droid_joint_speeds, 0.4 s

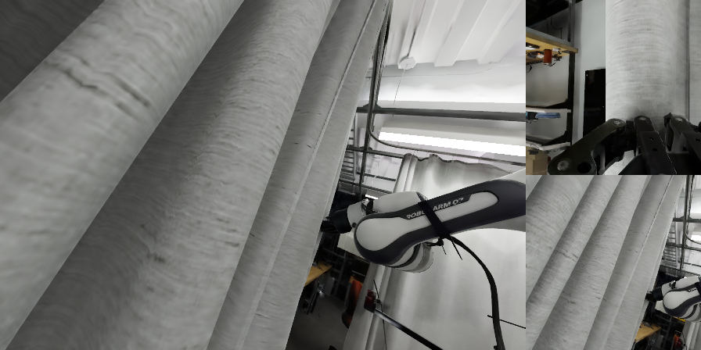R joints -27 -16 -1 -143 -5 193 5, 564 -287 517, 81 -42 -41, 45 89 -1, 13. Camera 309 377 484, 66 -73 20, -73 -55 41

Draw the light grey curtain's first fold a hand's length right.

[-0.02, 0.03, 0.00, 0.04, 0.00, -0.02, 0.00, 1.00]
